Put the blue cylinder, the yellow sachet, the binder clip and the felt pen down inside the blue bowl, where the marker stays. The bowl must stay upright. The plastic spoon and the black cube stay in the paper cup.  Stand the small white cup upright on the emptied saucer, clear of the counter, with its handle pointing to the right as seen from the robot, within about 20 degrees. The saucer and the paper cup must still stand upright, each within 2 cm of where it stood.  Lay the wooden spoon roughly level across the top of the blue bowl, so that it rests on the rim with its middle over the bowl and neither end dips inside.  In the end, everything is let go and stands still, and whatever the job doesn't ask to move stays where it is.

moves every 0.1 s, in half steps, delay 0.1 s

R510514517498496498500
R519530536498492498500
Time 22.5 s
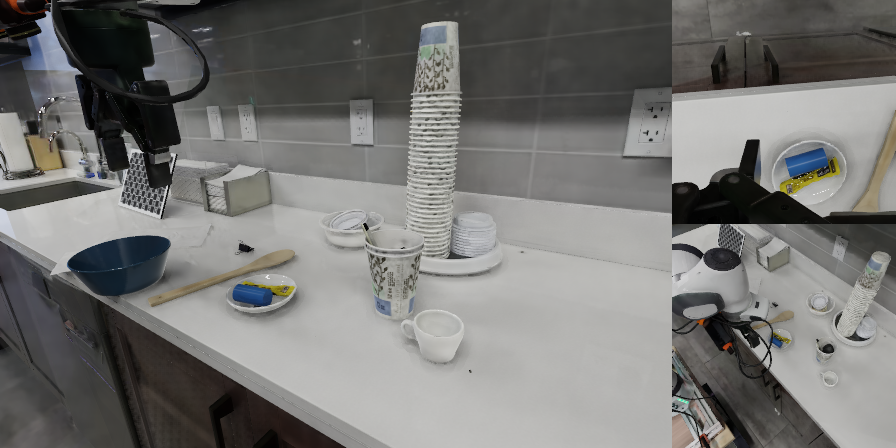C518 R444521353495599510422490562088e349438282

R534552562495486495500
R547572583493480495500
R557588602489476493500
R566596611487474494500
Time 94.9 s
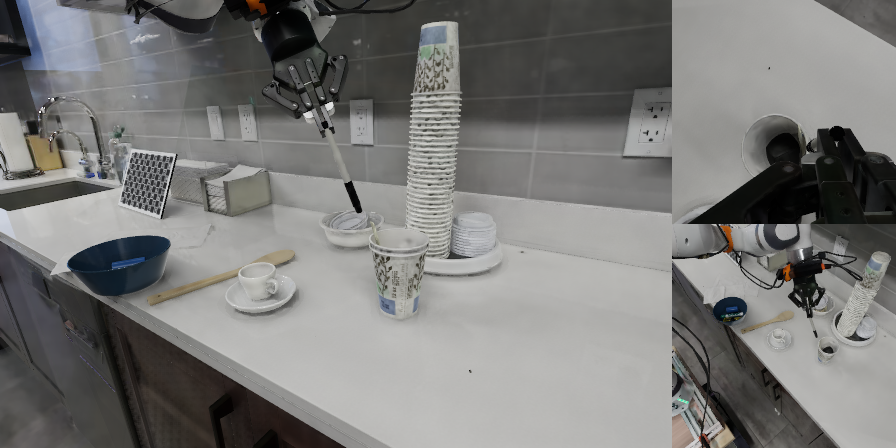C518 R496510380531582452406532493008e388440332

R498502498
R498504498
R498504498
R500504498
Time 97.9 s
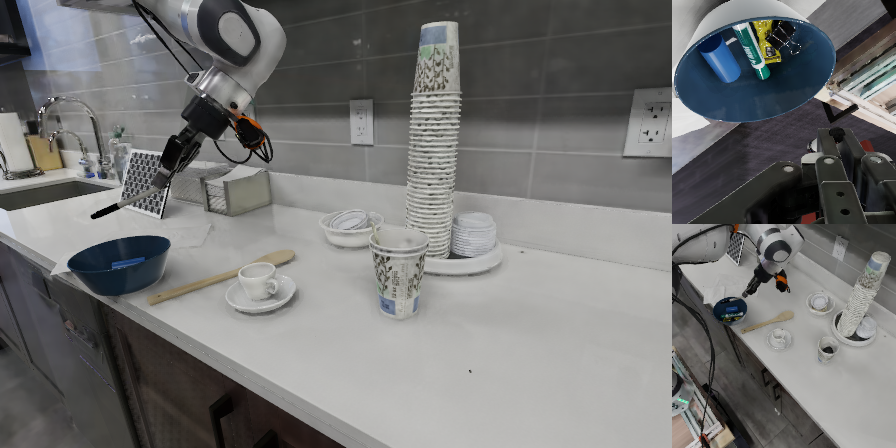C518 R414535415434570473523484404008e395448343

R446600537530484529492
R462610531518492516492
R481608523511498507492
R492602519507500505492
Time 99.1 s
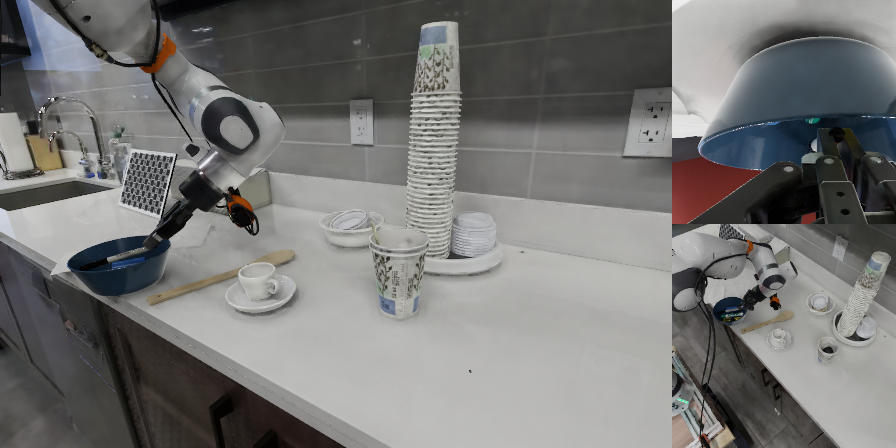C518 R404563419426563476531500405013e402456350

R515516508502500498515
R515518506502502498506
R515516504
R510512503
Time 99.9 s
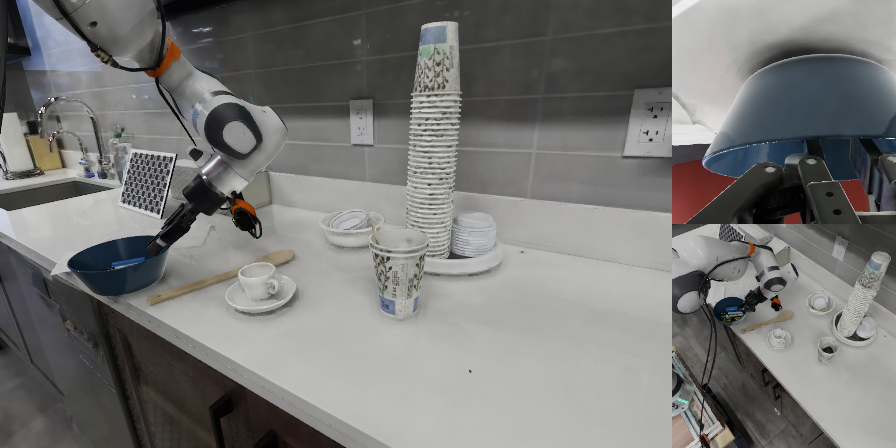C518 R406566420427564477530500405024e404457350

hold
hold
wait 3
R512478499
R524458497498500498500
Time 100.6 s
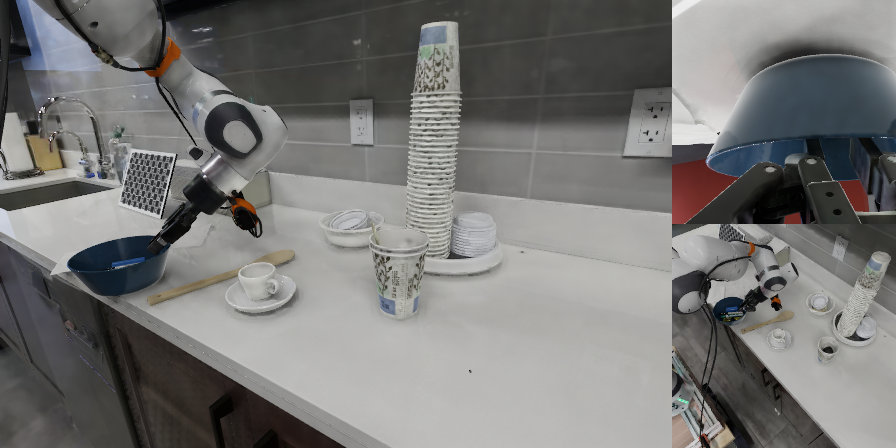C518 R406566421427564477530500405024e404457350

R533448494482518486500
R535446490465536474500
R534450484453550464500
R532454480451556460500
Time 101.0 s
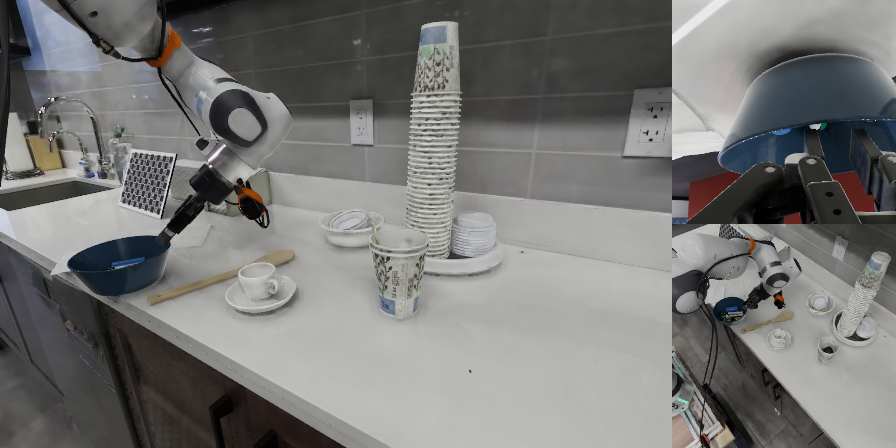C518 R412561421430568479517487402024e403456349

R530462480450562456500
R530474480452564456500
R529488476454568455500
R529496474456570455500
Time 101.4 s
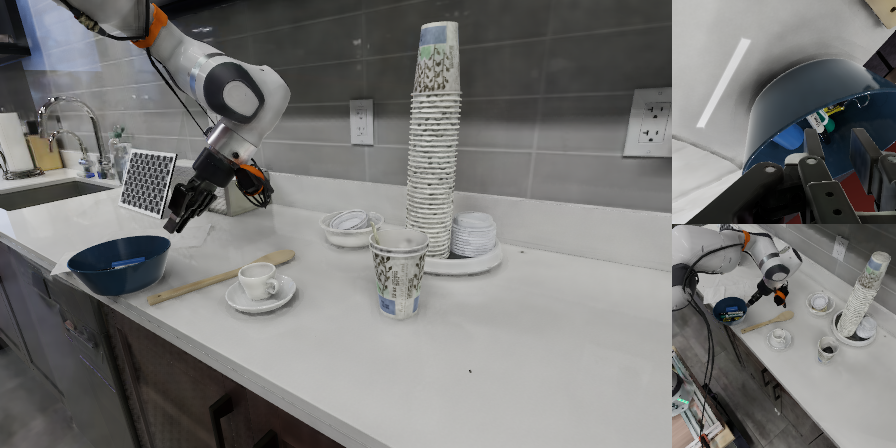C518 R419557421441578481477460411024e398451346

R529504472458574457506
R529508472462576456506
R527512470464578458507
R525514471466578458500
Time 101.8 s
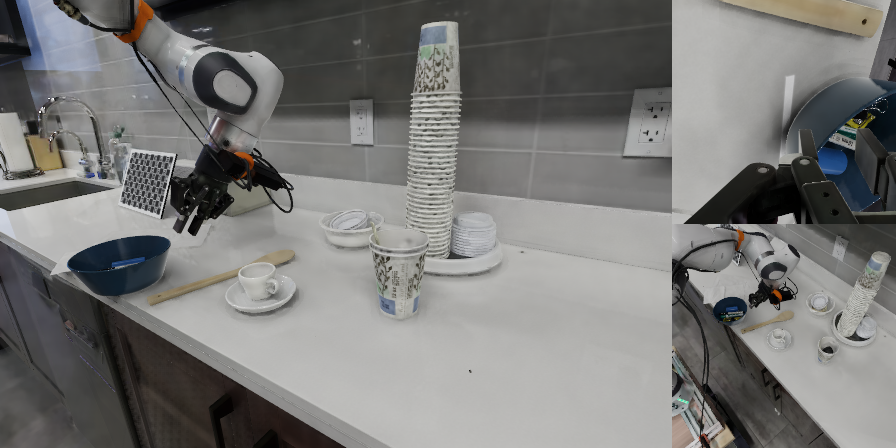C518 R425559420450585484443454432030e394448344

R525514471471580459500
R523516471473582459500
R523514471475584461504
R523514471477584463500
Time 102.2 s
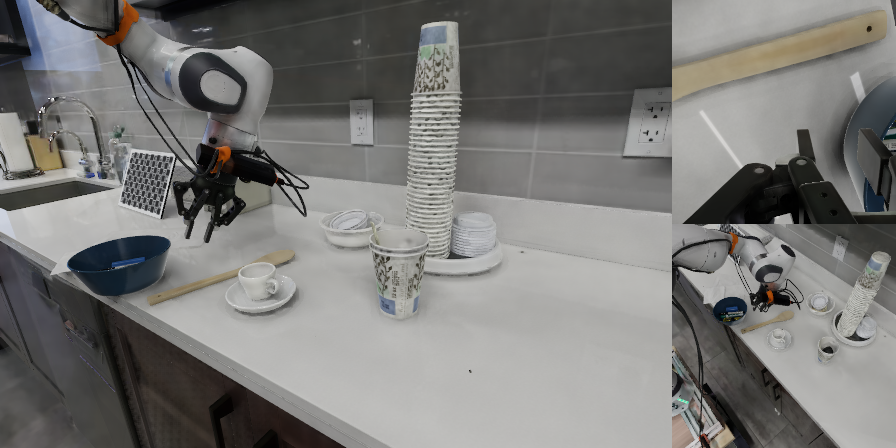C518 R431563418464592488412462473035e391445342

R525514473481586464506
R525516475483586464500
R525516475488588465500
R523516477490588467500
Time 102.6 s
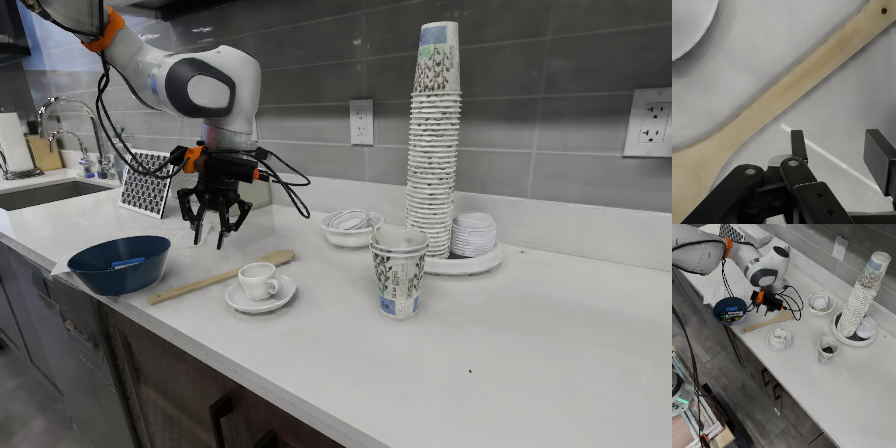C518 R436566418475596492404476511040e388444340

R524514481492590469505
R524514483494590469505
R523514489498590470506
R521514491500590470500
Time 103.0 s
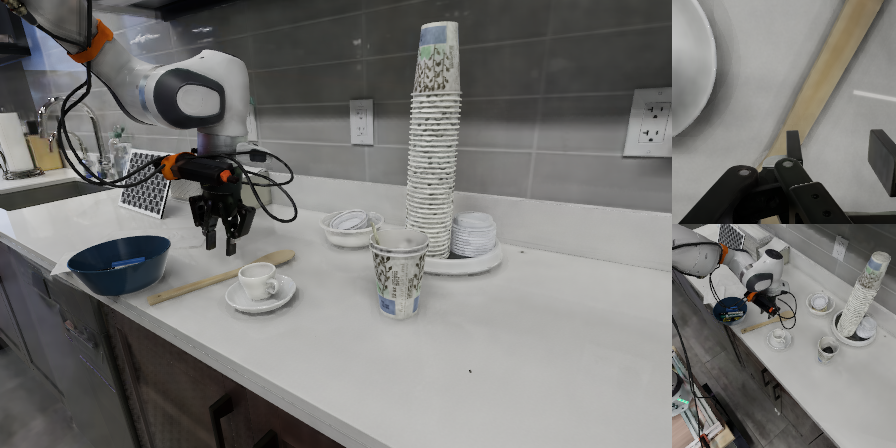C518 R442570419490599497418493557046e386443339

R517520494503576475500
R513526492504560481500
R509530489503538490500
R506536487501524494500
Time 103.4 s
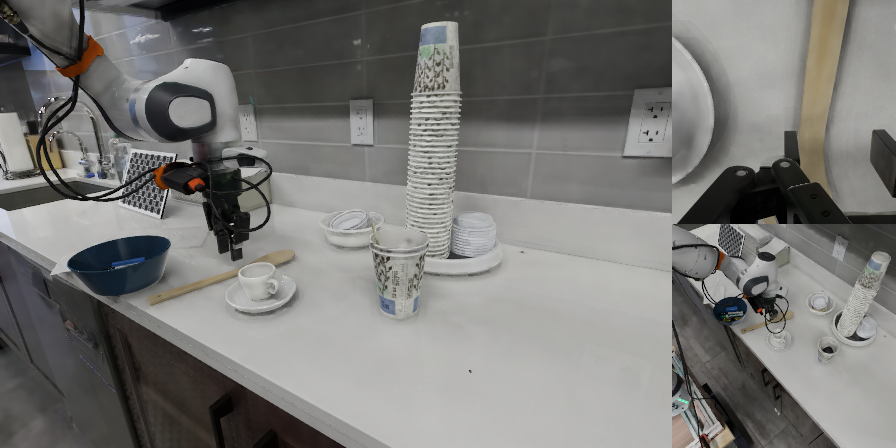C518 R444573420498600500435499576047e386443340

R504528487501514496500
R502520488500510498500
R500510488500508498500
R499504488500506498500
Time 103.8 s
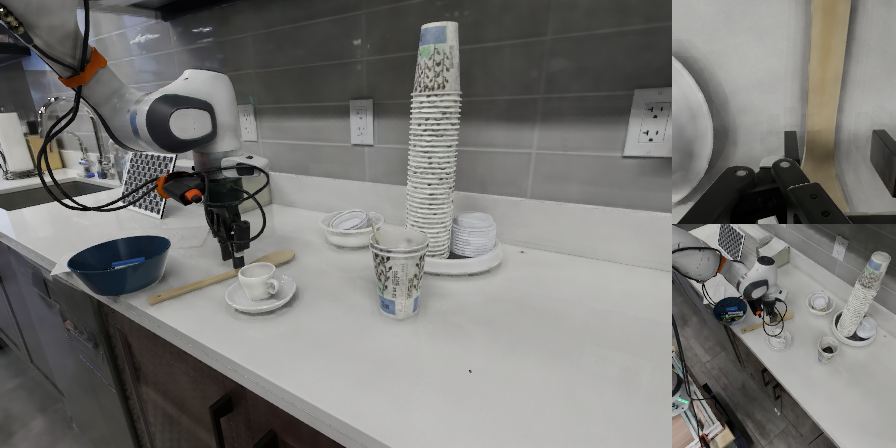C518 R445576420499600500437499578047e386444341

R499502490502506498500
R499502490502506498500
R499502490
R497500490
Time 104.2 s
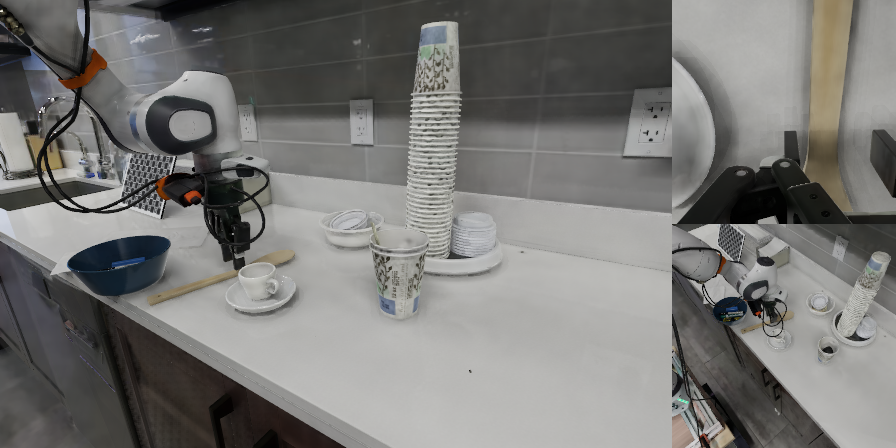C518 R445577419500600500439500579047e386444342

R495496493
R496494497
R496492499
R498494498
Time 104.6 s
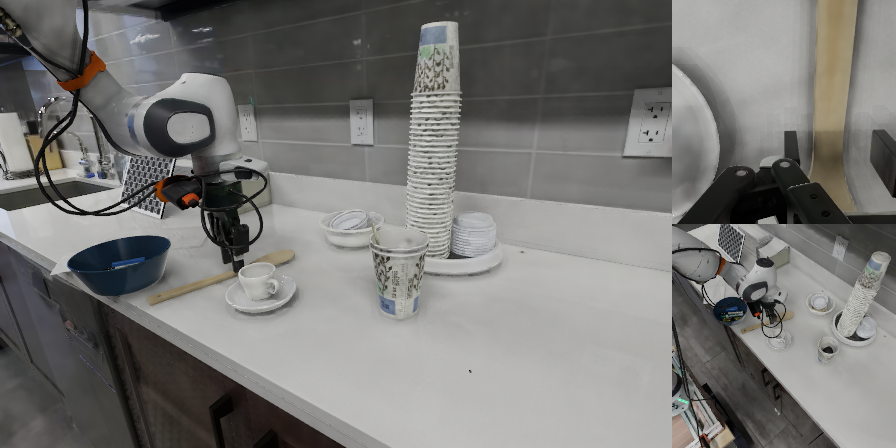C518 R445577419500600500440500580047e386443341

R498496498
hold
hold
hold
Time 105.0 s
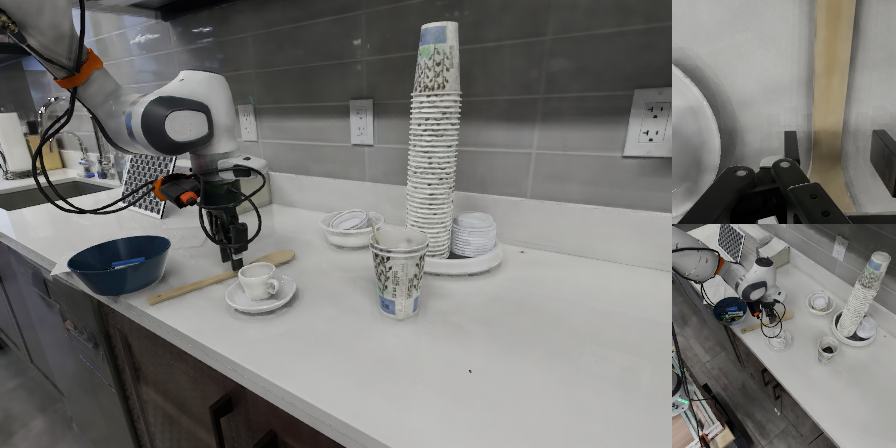C518 R445576418500600501440499580047e386443341

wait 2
R500512500500500500493
R498522500500500500493
R500528500500500500495
R500532502
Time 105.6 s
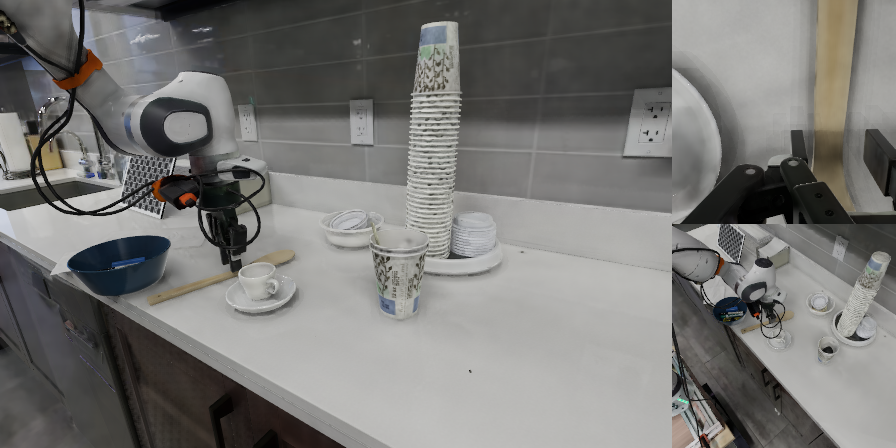C518 R444577418500600501440500580040e386443341

R503528506
R503522508
R503516508
R503512510
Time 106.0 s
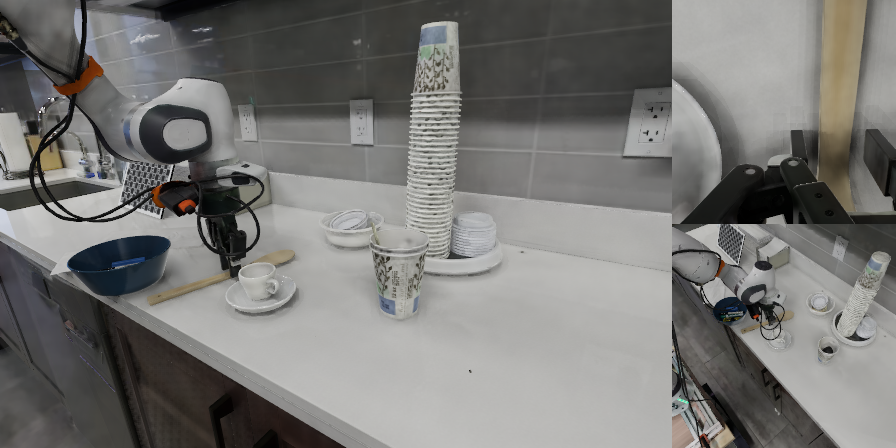C518 R444579417500600500440500580040e386444342

R503512510
R503510508
R501508508500500502460
R501504508500500502460
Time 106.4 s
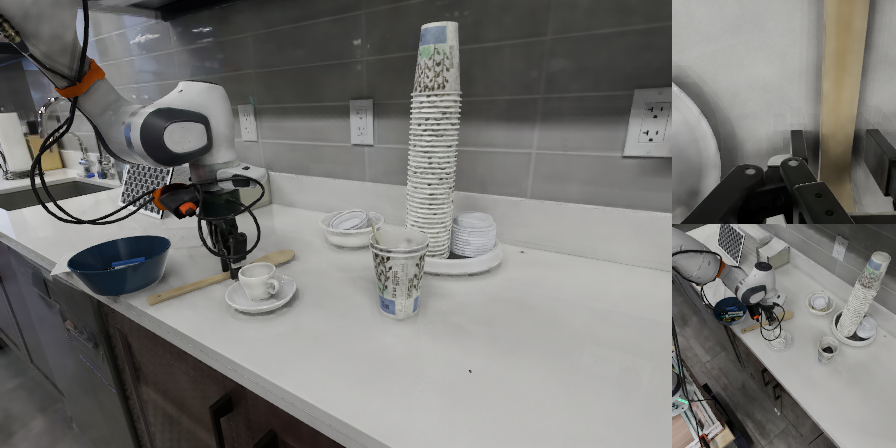C518 R444581417500600500440500580036e386444342

R503500508500498500463
R503498506500498500474
R500498504500498500477
R500498502500498500477
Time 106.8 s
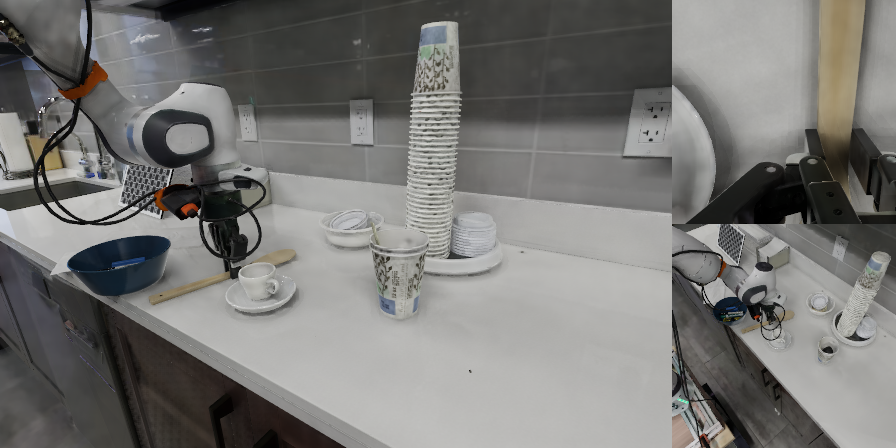C518 R445581418500600501440500580023e387445343

R500498500498498502477
R500500498
hold
R498500496
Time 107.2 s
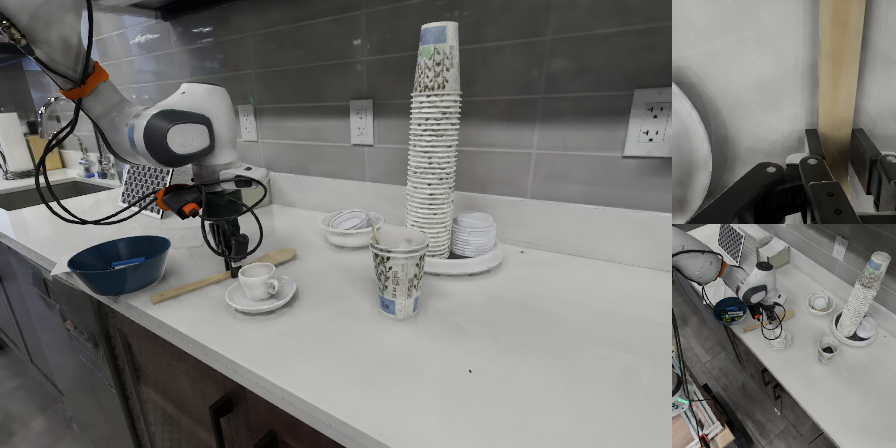C518 R445581419500600501439499580023e387445343

R497500494
R498498496
R500498496
hold
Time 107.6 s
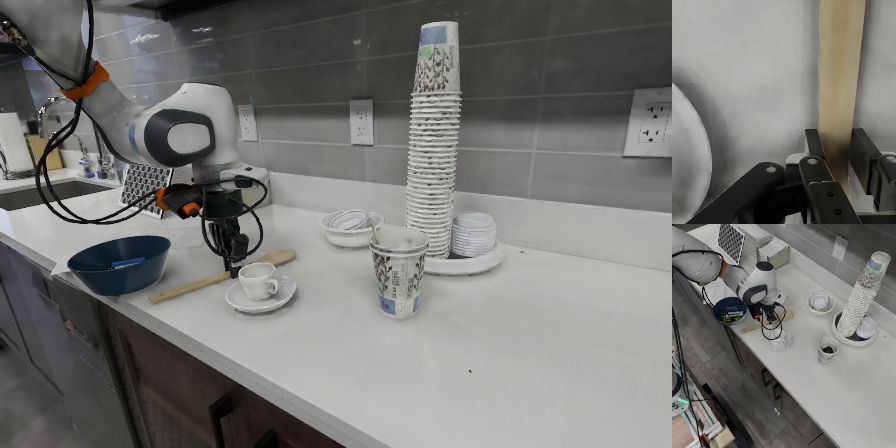C518 R445581418499600500439500579023e387445343

hold
R489484489
R477468481
R462440467
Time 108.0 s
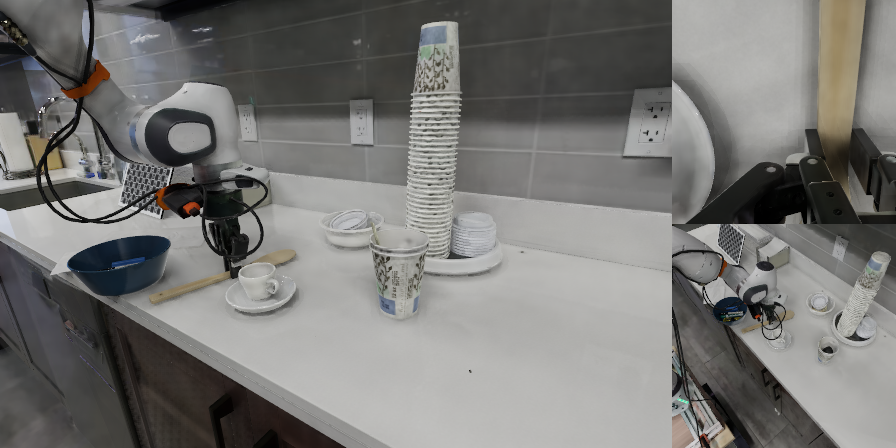C518 R444581418499600499439500579023e386444342

R448416454
R431386446
R418366442
R394376459501502494490
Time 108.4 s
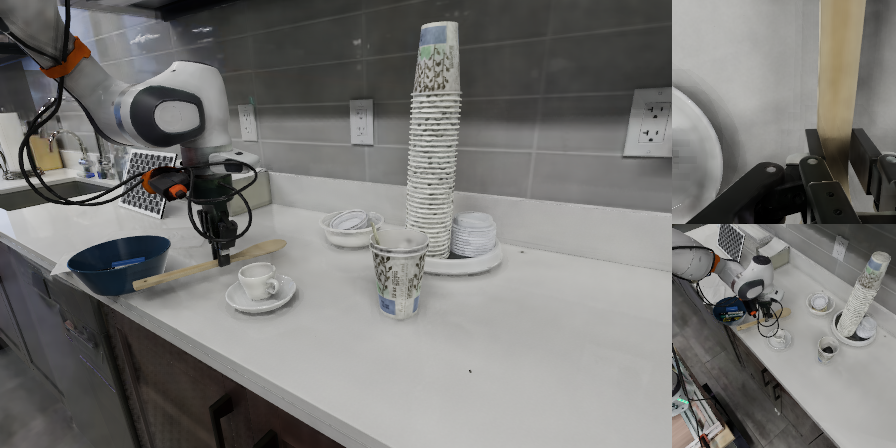C518 R438568414497600499439498579023e381439333

R374396476501504494490
R362436491501504494490
R363468499499504494490
R375492500499504494490
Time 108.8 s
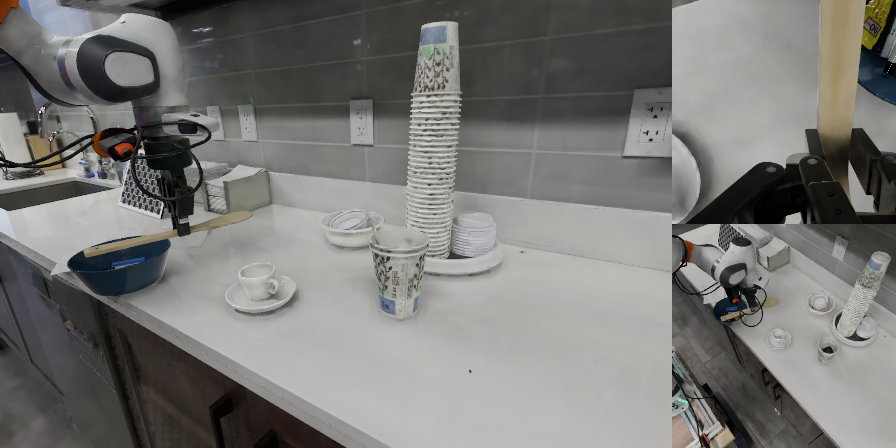C518 R417555416497600501438497579023e372434321

R389500500499504494490
R407508498499504494490
R419514498501504494490
R435524498501504494490
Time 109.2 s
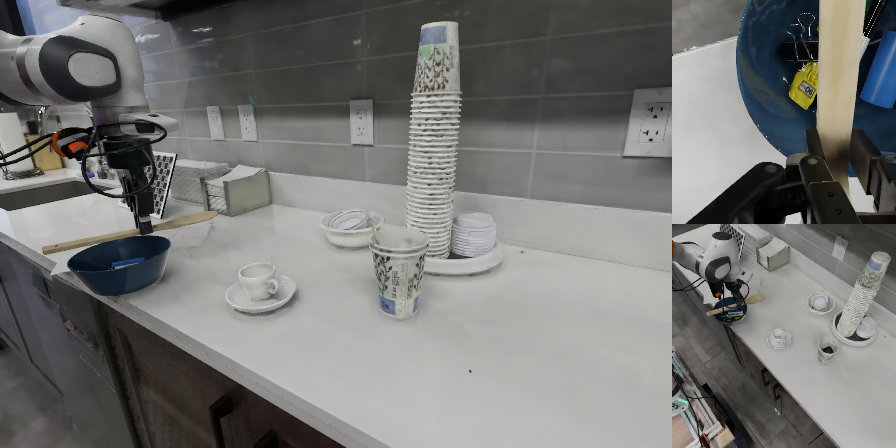C518 R403556417497600499438499578023e369434319

R447532499503504494490
R464536499505506493490
R476540499505506493490
R486538500505506493490
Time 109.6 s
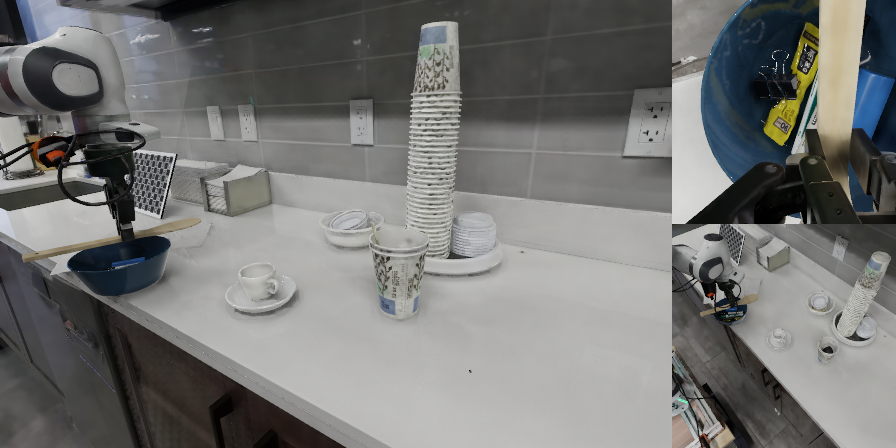C518 R396560417497600498438500578023e368434320

R492534501505504493490
R496524502505504493490
R498516502505504493490
R498510502505504493490
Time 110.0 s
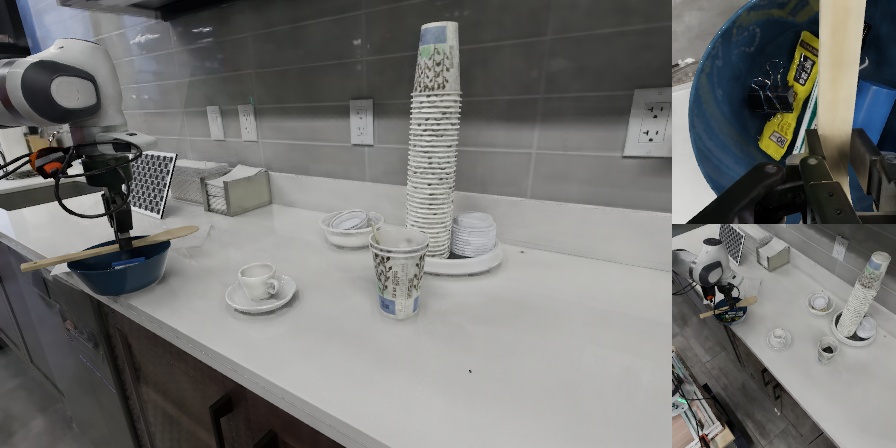C518 R395563417497600498438500579023e369434321

R500506502505504493490
R500506500503504494519
R500506500503504494519
R498506500503502496519
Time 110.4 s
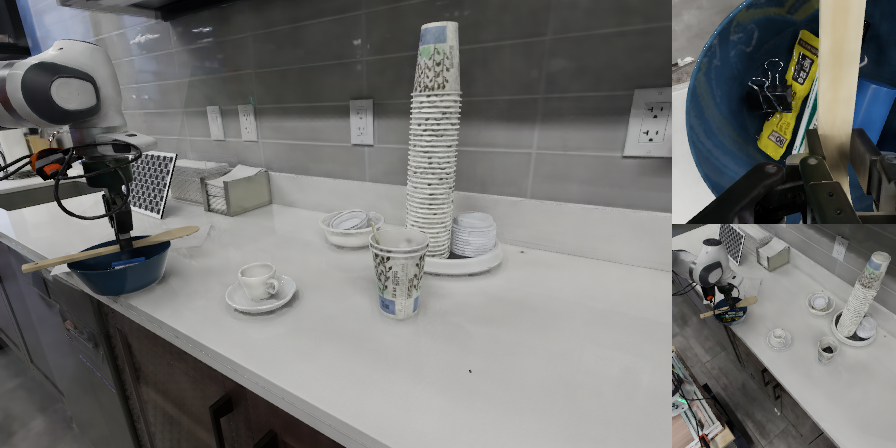C518 R395563418498600499439500579031e369434321

R500504498504500498511
hold
R503498496
R504496498
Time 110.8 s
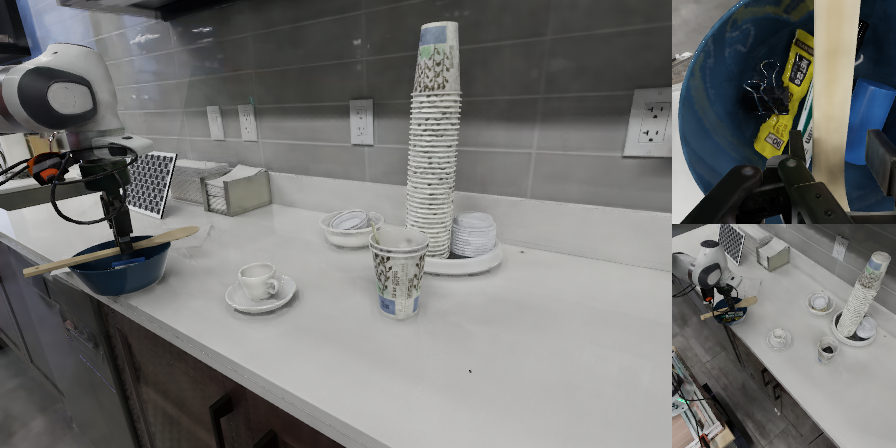C518 R394565418499600500439499579042e368434321

R504494498
R502494498
R500496498
hold
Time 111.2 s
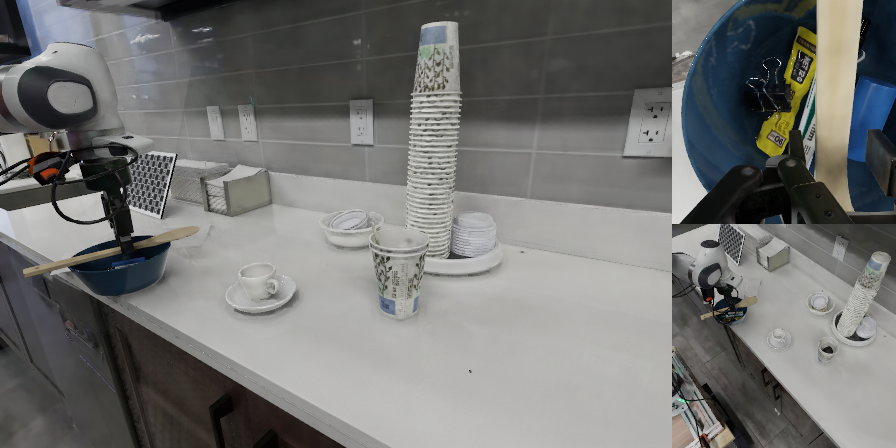C518 R395564418500600501440499580042e368434321

hold
hold
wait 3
R500474500498500500505
R500448500498500500505
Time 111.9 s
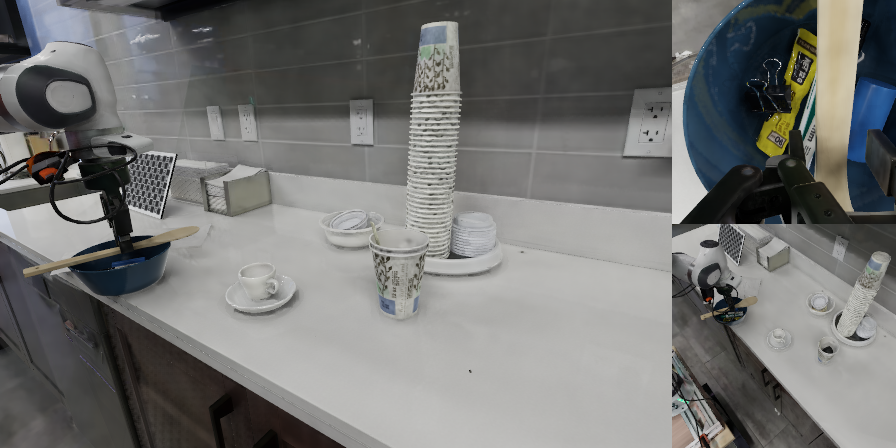C518 R394564417500600501439499580043e368434319

R500420498498500500510
R500398500498500500507
R500394500498500500510
R498400500498500500505
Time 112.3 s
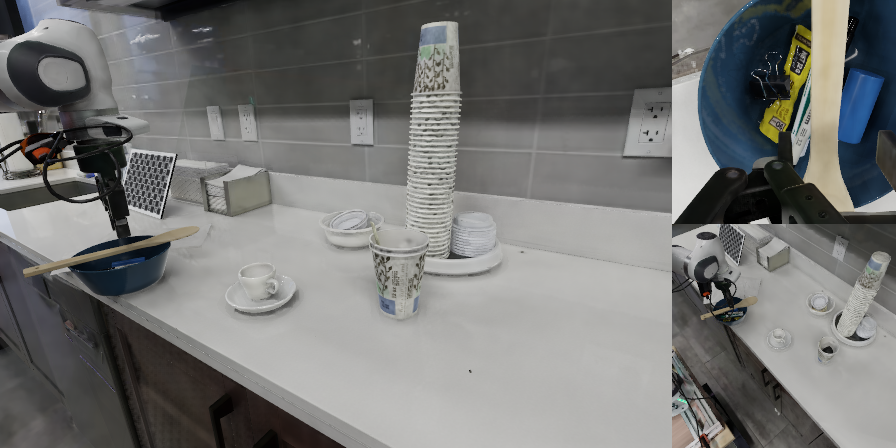C518 R395552417500600502440499580055e366433314

R498414500496500502507
R496428500
R496442502496500502505
R496452502
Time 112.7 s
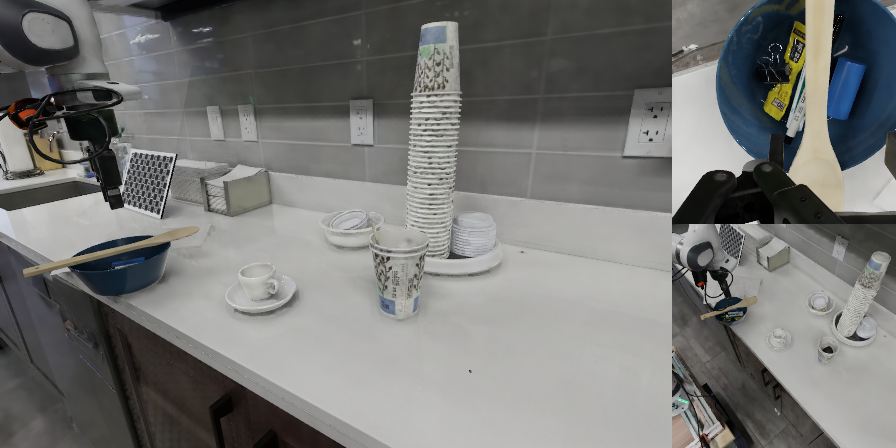C518 R395540417501600502440499580063e364433307

R496470502
R496482502
R496490502
R496494502
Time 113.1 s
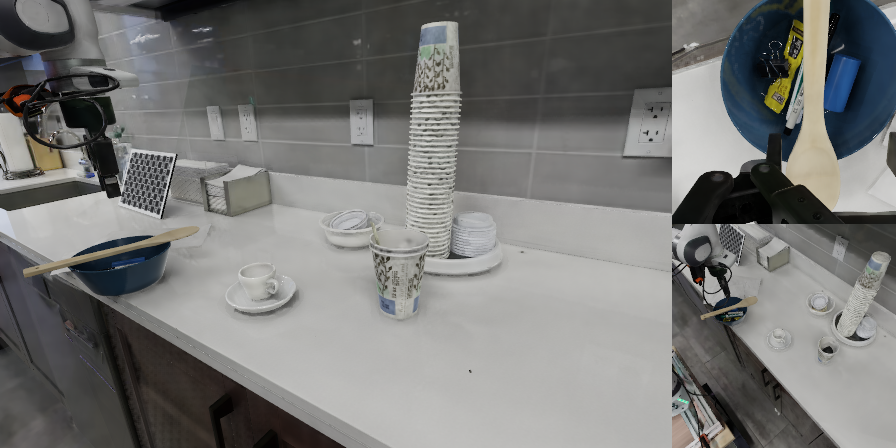C518 R395537417501600502440499580065e363433306

R497494504
R497494504
R497498506
R497502506
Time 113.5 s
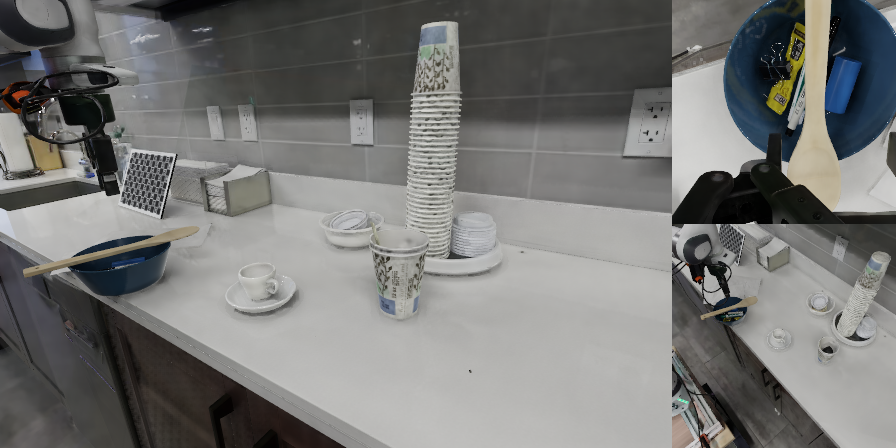C518 R395536417500600501440500580065e363433306

R499504506
R500506504
R500504502
hold
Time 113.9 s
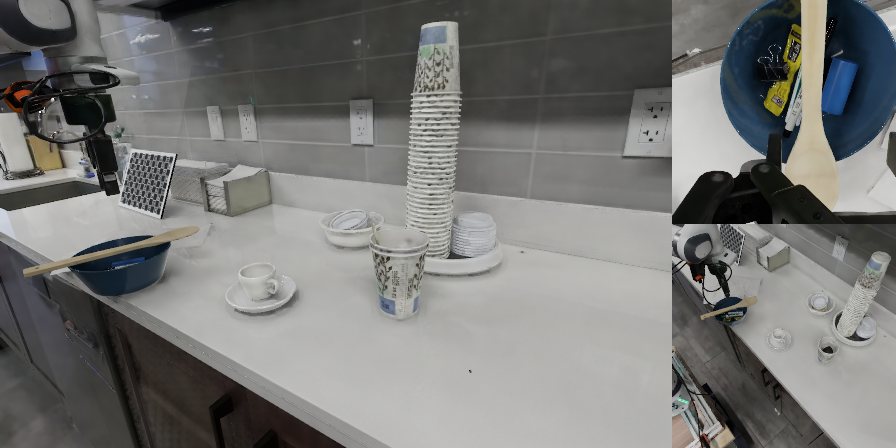C518 R395537417500600500440500580065e363433307

hold
hold
hold
hold
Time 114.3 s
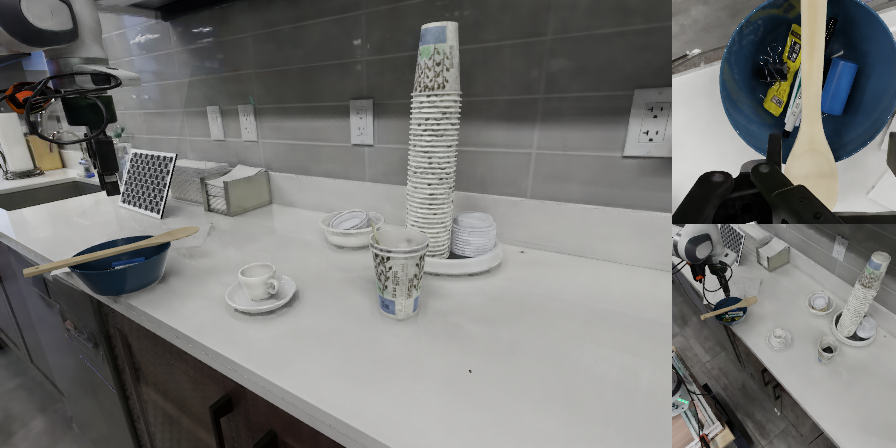C518 R394537417499600500440500580065e364433307

hold
hold
hold
hold
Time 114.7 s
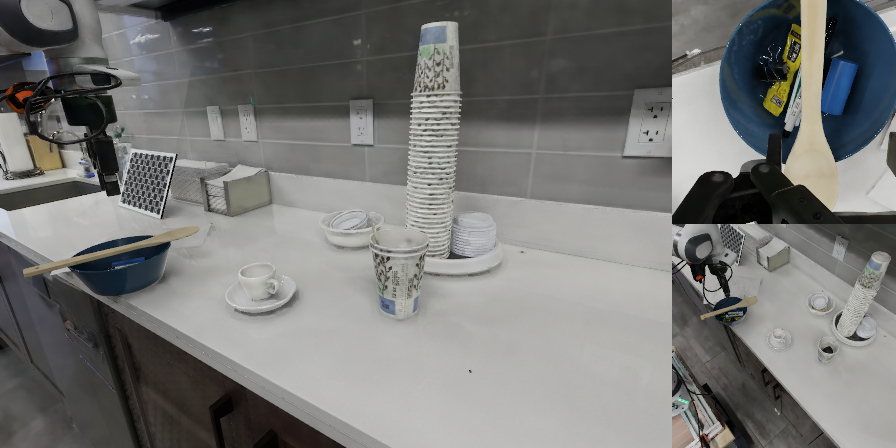C518 R394537417499600500440500580065e364433307

hold
hold
hold
hold
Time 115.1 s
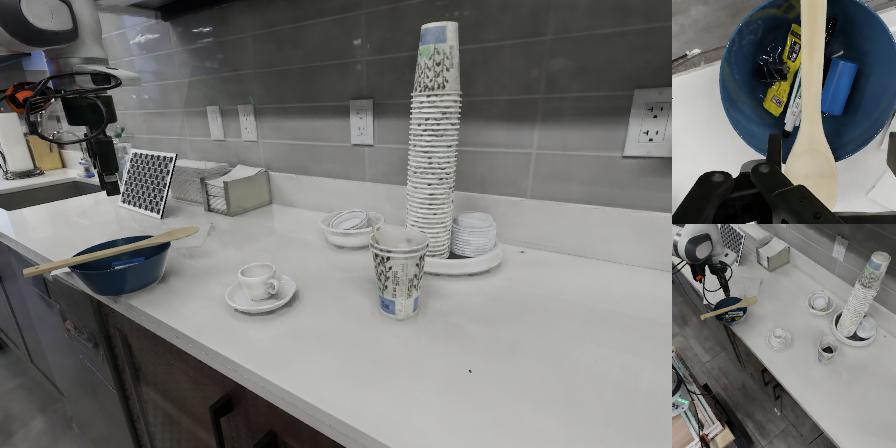C518 R394537417499600500440500580065e364433307

done
